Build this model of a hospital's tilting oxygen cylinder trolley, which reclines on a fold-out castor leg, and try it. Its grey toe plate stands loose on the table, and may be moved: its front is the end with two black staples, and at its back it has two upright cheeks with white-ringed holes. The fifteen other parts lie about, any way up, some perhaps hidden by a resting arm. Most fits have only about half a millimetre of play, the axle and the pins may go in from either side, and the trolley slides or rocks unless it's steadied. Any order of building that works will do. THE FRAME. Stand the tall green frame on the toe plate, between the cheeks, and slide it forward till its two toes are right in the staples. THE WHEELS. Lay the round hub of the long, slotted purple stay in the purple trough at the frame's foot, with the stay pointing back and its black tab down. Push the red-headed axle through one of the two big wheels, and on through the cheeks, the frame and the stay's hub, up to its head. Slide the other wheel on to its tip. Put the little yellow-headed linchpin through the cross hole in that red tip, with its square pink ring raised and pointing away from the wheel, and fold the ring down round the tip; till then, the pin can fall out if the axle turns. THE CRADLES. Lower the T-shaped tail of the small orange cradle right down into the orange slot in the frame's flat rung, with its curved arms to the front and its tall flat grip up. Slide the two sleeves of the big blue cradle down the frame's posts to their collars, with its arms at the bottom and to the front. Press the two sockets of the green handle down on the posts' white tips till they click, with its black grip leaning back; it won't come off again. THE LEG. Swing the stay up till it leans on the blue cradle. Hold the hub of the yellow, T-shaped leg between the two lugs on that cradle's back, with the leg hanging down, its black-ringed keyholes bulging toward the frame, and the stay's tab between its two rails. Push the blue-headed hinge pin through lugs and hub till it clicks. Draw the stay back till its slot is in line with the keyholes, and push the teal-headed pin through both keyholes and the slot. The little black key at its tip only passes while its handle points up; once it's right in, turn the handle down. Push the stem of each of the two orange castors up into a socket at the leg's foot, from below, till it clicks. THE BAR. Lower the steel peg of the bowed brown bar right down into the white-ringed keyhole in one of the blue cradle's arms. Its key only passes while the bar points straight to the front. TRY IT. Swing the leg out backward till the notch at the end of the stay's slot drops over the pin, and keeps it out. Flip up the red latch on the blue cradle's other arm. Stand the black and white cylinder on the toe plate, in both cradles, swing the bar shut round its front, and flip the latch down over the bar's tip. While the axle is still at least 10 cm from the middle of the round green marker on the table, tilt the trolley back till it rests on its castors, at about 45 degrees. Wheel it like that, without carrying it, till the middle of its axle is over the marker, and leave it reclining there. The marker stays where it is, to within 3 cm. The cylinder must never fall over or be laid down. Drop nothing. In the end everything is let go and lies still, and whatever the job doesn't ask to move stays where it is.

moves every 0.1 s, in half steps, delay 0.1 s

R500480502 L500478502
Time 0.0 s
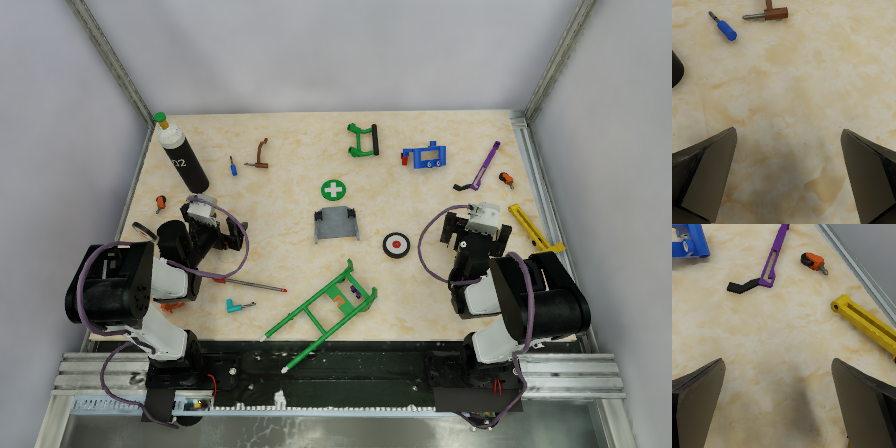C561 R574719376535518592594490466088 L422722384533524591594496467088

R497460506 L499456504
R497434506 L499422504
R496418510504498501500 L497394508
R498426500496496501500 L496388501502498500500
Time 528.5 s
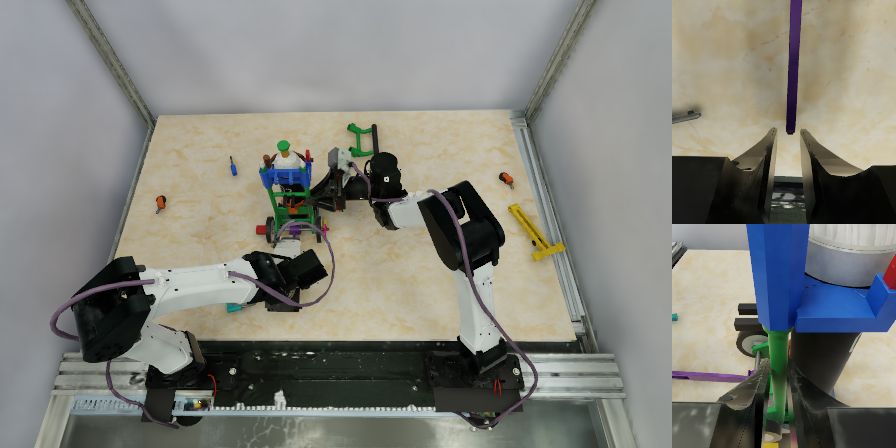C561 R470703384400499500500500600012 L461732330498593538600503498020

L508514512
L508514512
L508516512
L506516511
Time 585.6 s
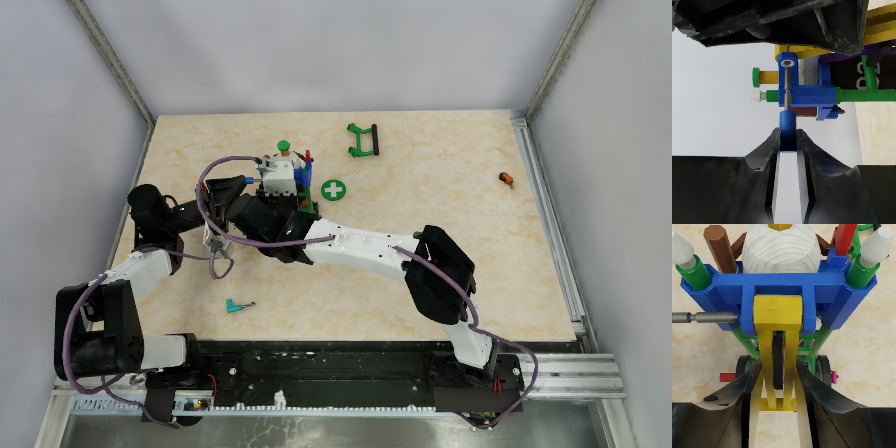C561 R462690377499537593600502500024 L444677378593501537499600500014

R502504498
R502504500
hold
hold
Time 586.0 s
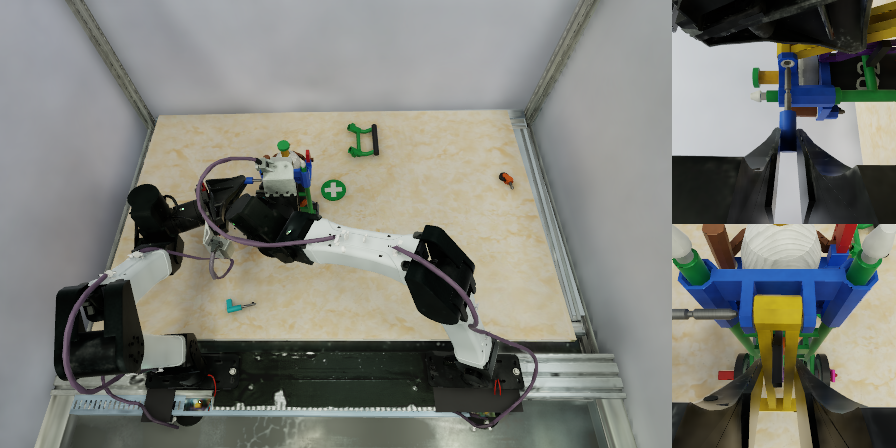C561 R462691376499537593600501501024 L444677378593501537499600500014

hold
hold
hold
hold
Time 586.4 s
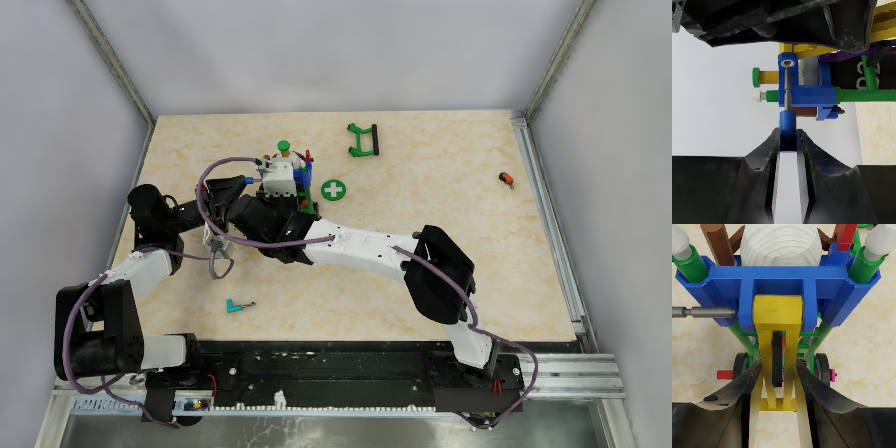C561 R462691376499538593600501501024 L444677378593501537499600500014

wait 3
R500496500 L502500500
L504500501
R502496502 L506502499
R502494502 L506500501
R502494502 L506502501
R500494500 L504500501
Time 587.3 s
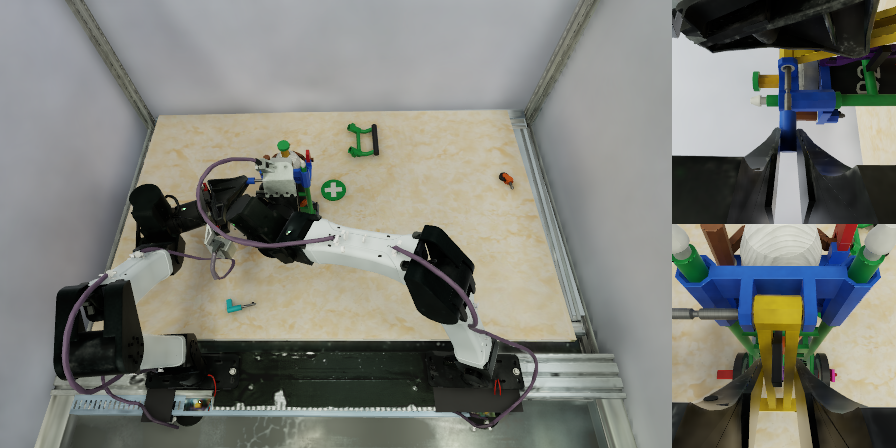C561 R462691376499538593600501501024 L445677378593501536499600500014

R500494500
R500494502
R500494502
R500494500
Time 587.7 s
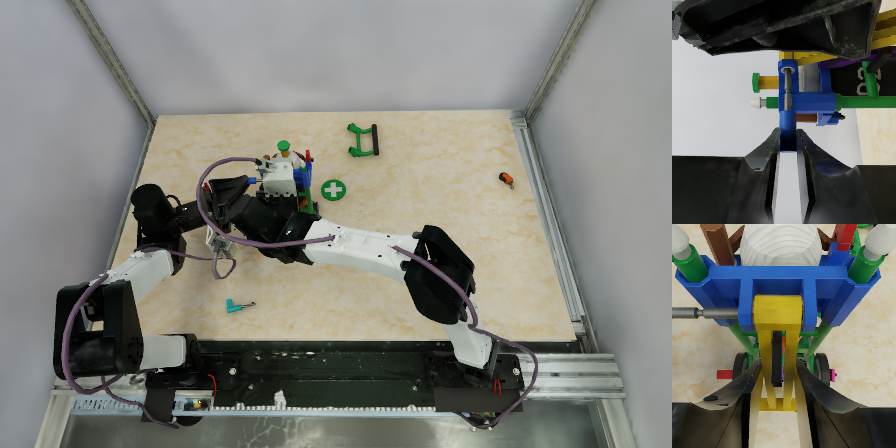C561 R462691376499538593600500501024 L445677379593501536499600500014

R500494502
R500494502
R500494502
R500494502
R500494502
R500494502
R498494502
R498496500
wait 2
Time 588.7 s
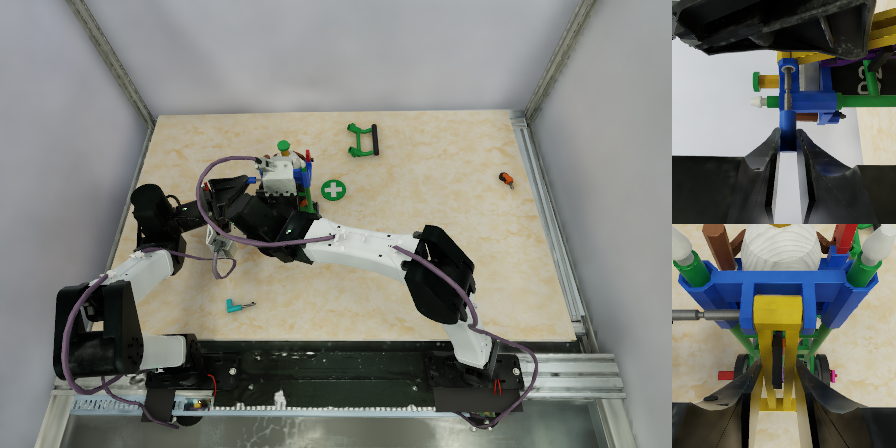C561 R462690377499537593600501501024 L445677378593501537499600500014

hold
L502504498
L504504499
L506504499
L508504499
L508504499
L508504499
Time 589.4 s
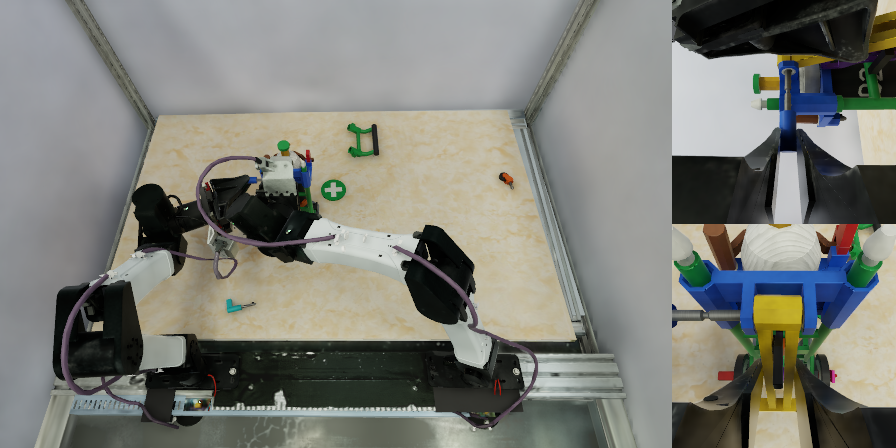C561 R462690377499537593600501500024 L446677378593501536499600500014

L508504499
L506504499
L508504499
L508506499
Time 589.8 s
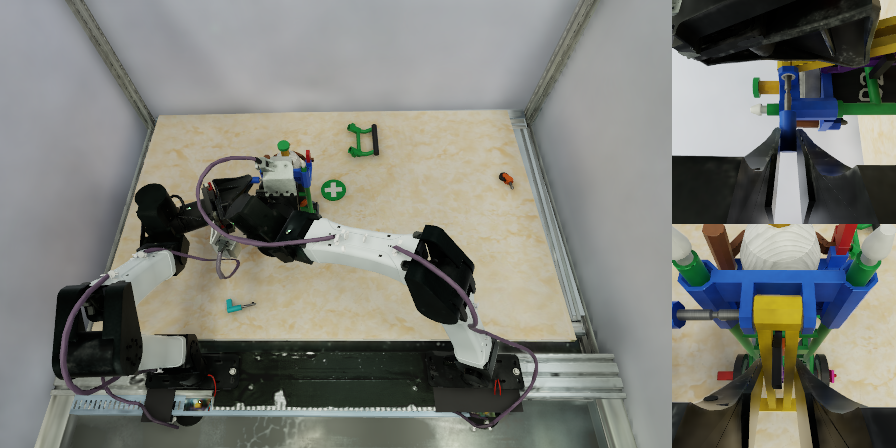C561 R462690377499537593600501500024 L447677379593501536499600500014

L506504499
L505506497
L502506498
L502504498
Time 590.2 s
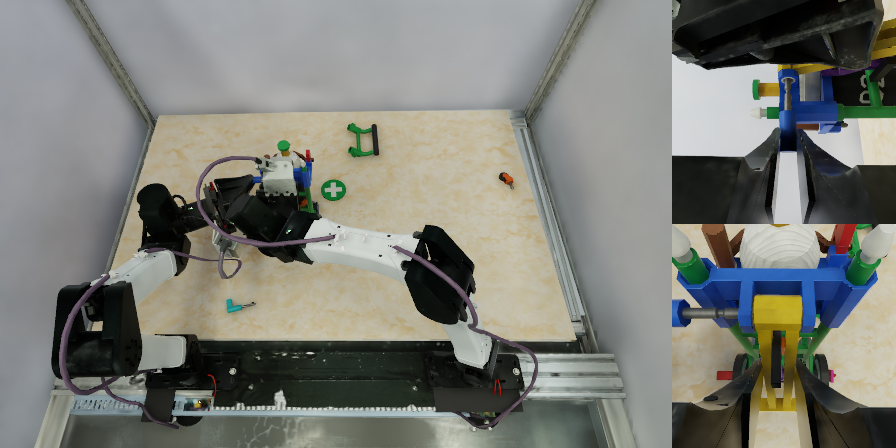C561 R462691377499538593600500500024 L448677379593501537499600500014

L500504498
L500504498
L500504498
L500504498
L500504498
L500504498
L500504498
L500504498
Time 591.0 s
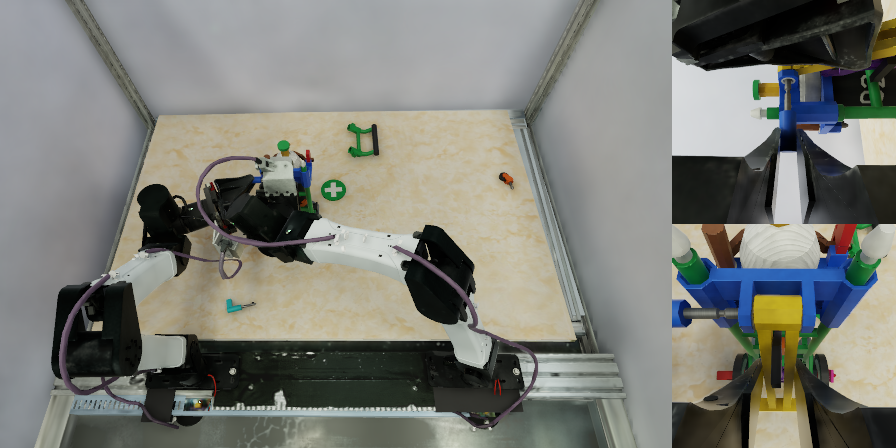C561 R462691377499538593600500500024 L448677379593501537499600501014

L500504498
L502504498498502500490
L506504499
L509504497
R500500500500498500490 L512504498498504500490
L514504498
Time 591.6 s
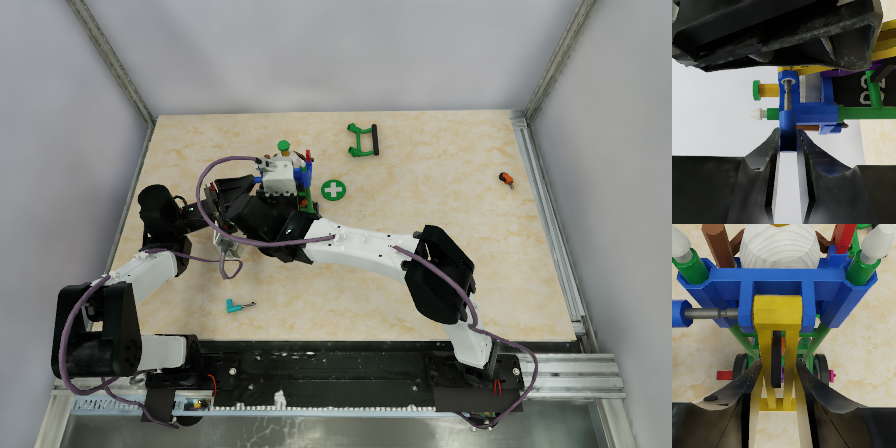C561 R462691377499538593600500500024 L449677379593501537499600501014

R498502500 L515504496
R496502497 L515504496
R496502497 L515504496
L515504496
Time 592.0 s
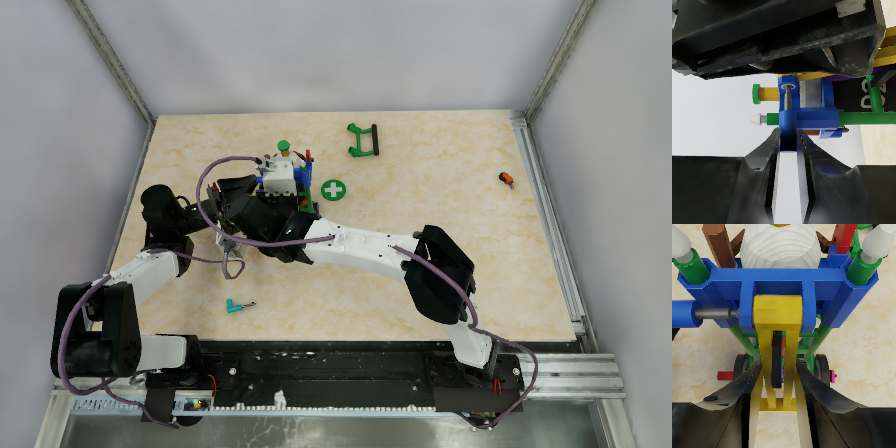C561 R462691377499537593600501500024 L450677379593501537499600501014

R496502499 L517504495
L515504494
L513504494
L509504493
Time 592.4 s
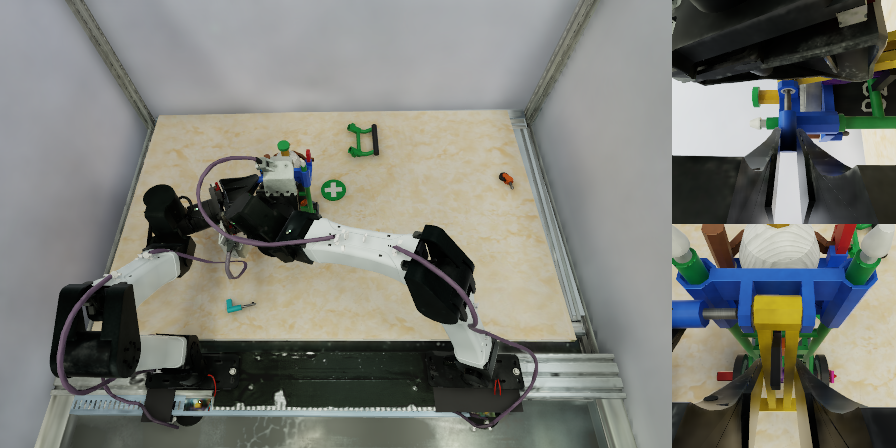C561 R462691377500537593600501500024 L451677379593501537499600501014

L509504495
L509504493
L509504495
L507504495
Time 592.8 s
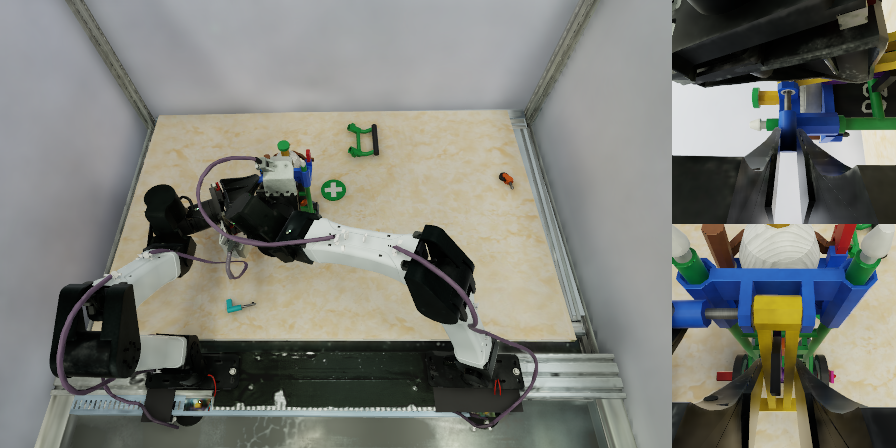C561 R462691377500537593600501500024 L451677379593501537499600501014

L507504495
L505504495
L505504495
L505504495
L505504495
L505504495
L505504495
L505502495
L503502494
L503502496
L503502496
L503502496
L503502496
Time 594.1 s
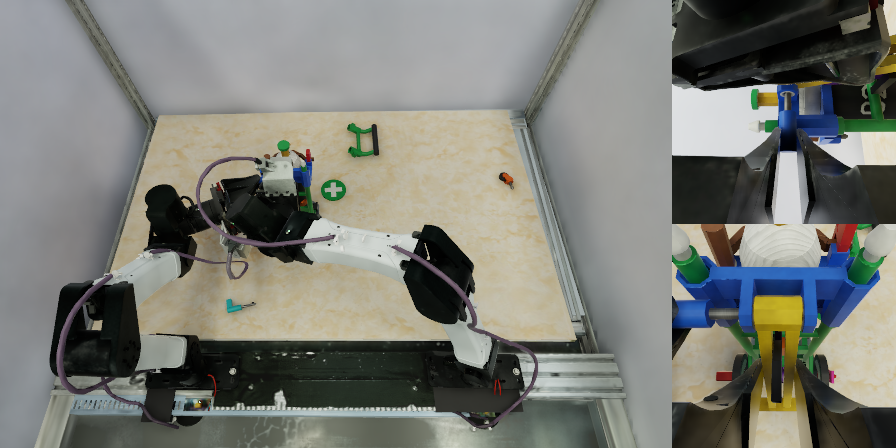C561 R462691377500537593600500500024 L451677379593501537499600501014

L503502496
L503502496
L503502496
L503502496
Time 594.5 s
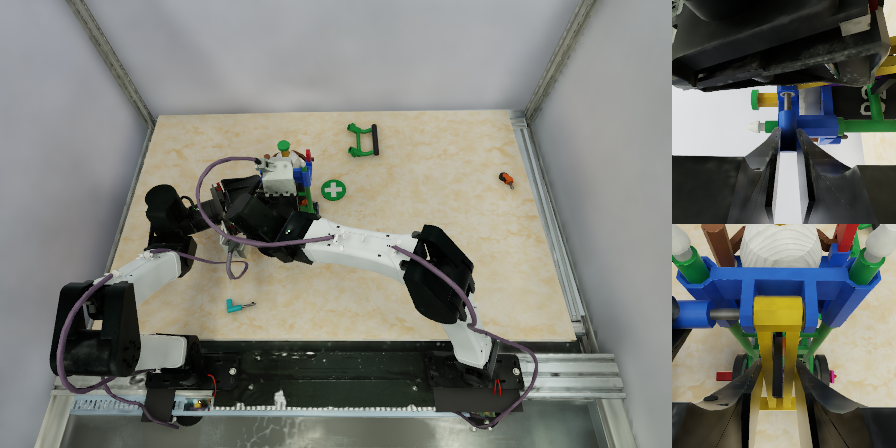C561 R462691377500537593600500500024 L451677379593501537499600501013

L503502496
hold
L505502497
L507502497500504500490
L509502497
L511502498
L514500498
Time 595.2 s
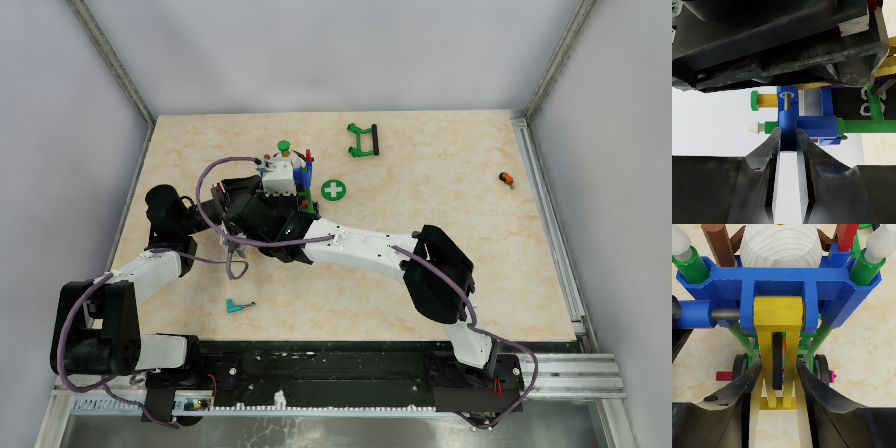C561 R462691377500537593600500500024 L452677379593501536499600501013

L516500499
L521500497
L523500498
L525500498
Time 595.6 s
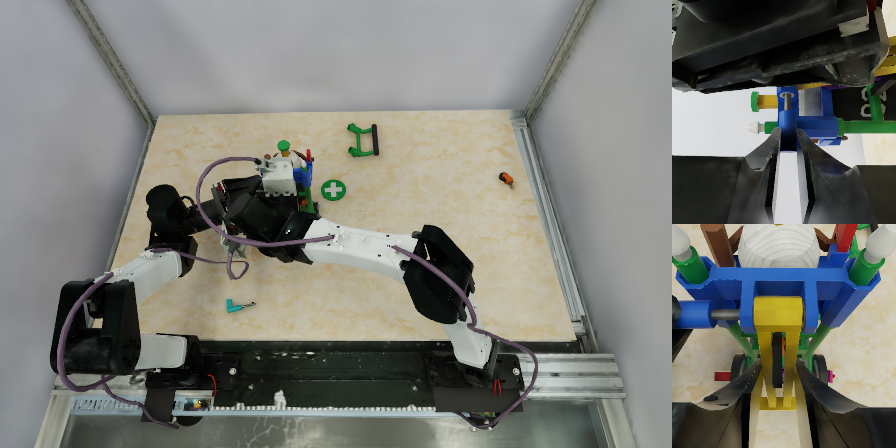C561 R463691377501537593600499500024 L452677379593501536499600501013

R496498499 L527502498
R492498499 L527502498
R490498498499496506490 L529502497
R488498498499496506490 L525502496
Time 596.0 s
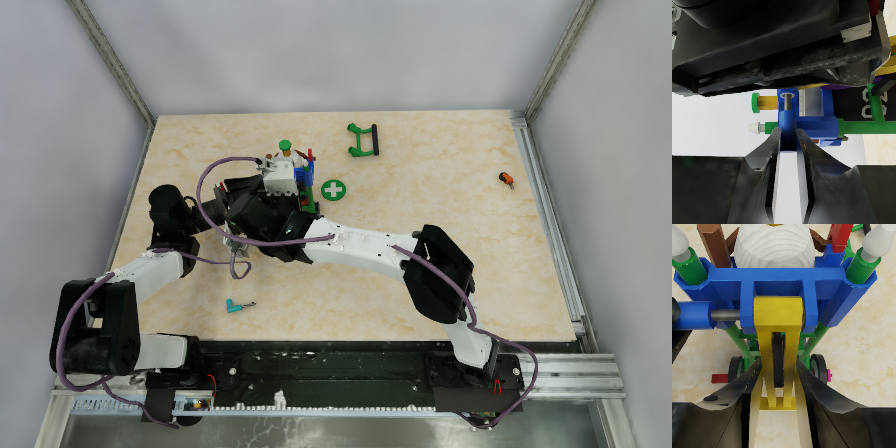C561 R464691377502537593600498499024 L454677379593501536499600502014

R490496498499496506490 L516500499
R490496498501496506490 L514500498
R490496498501496506490 L514500498
R490496498501496506490 L514500498
R490496498501496506490 L514500498
R490496498501498506490 L514500498
R490496498501496506490 L514500498
R490496498501496506490 L514500498
R490496498499496506490 L514500498
R490496498501496506490 L514500498
R490496498501496506490 L514500498
R490496498501496506490 L514500498
R488496498501496508490 L514500498
R486496498501494508490 L514500498
R484496497500492510490 L516500499
R482496497500490512490 L516500499
R482496497500492512490 L517500497
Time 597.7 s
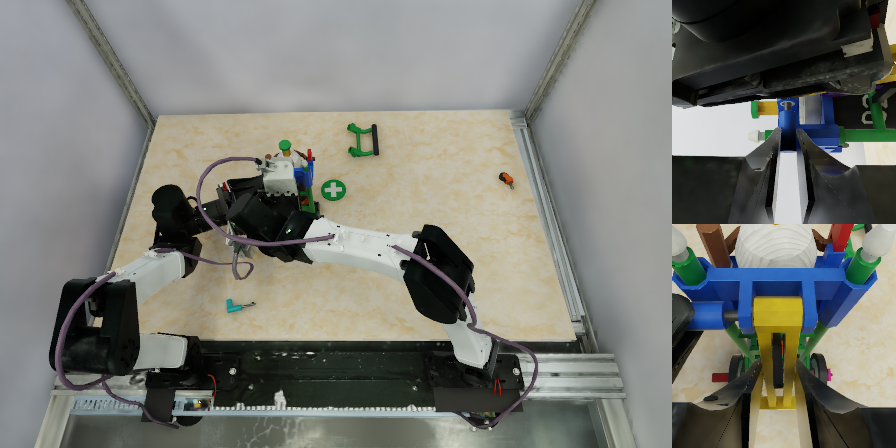C561 R464691377502537593600498499024 L455677379593500536499600502013

R480494497500492510490 L519500497
R481496495498490510490 L519500497
R481496495498490510490 L519500497
R481496495498490510490 L519500497
R481494495498490510490 L517500495
R481494495498490510490 L517500495
R481496495498490510490 L517500497
R481496495498490510490 L517500495
R481496495498490510490 L517500495
R481496493498490510490 L519500495
R481494493498490510490 L517500495
R481494495498490510490 L517500495
R481496493498490510490 L517500495496506499490
R481496493498490510490 L517500495
R479496492498490510490 L519500493498506500490
R477494492498490512490 L520498491498508500490
R477494490498488512490 L522498489498510500490
R475494490498488512490 L522498489498510500490
R473494489498488512490 L522498488498510500490
R471494489498488512490 L525498486498510500490
R471494489498488512490 L525498486498510500490
R473494489498488512490 L523498486498510500490
R471494489498488512490 L523498486498510500490
R472494487498488512490 L523498486498510500490
R471494489498488512490 L523498486498510500490
R473494489498488512490 L523498486498510500490
R473494489498488512490 L525498486498510500490
R471494489498488512490 L523498486498510500490
R471494489498488512490 L523498486498510500490
R472494487498488512490 L523498486498510500490
R473494489498488512490 L523498486498510500490
R471494489498488512490 L523498486498510500490
R473494489498488512490 L523498486498510500490
R471494489498486514490 L525498486498512500490
R471494489497484516490 L525498484498512500490
R471494489497482516490 L525496484498512500490
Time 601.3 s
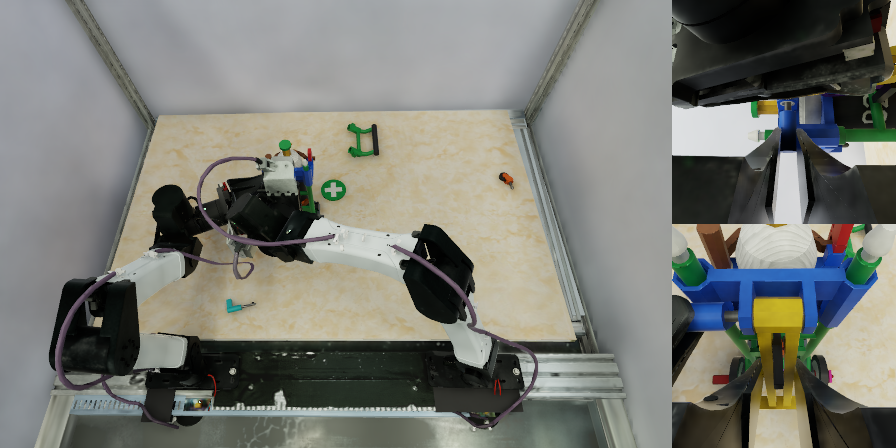C561 R464691378502536593600498499024 L455677379593500537499600502013

R470494487497480518490 L525496484498512500490
R472494487495480515490 L525496482498512500490
R472492487495480515490 L525496482498512500490
R472492487496482513490 L525496482498512500490
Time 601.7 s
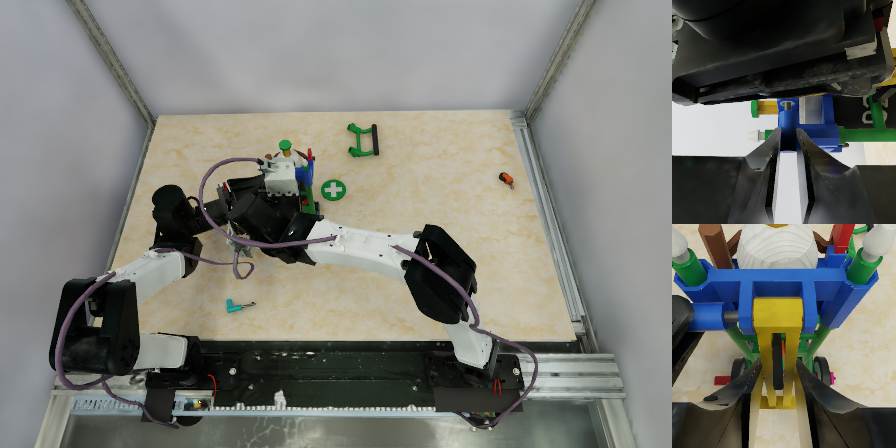C561 R464691378500535594600500500024 L455677379593500537499600502013

R472492487496482513490 L525496482498512500490
R472492487496482513490 L525496482498512500490
R472492487496482513490 L525496482498512500490
R472492487495482515490 L525496482498512500490
